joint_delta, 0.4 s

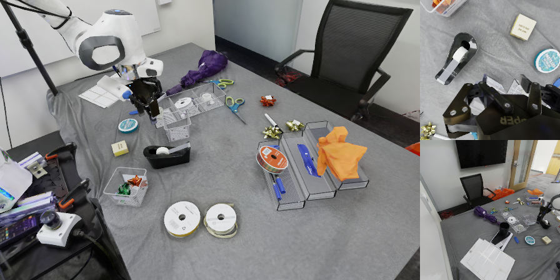R joints -20 10 15 -143 -8 152 -10, 465 -39 118, -2 -1 -100, -17 99 -1, 72. Camera 271 -752 633, 39 63 -67, 81 -58 -7

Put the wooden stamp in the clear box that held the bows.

R517413511372554558590501
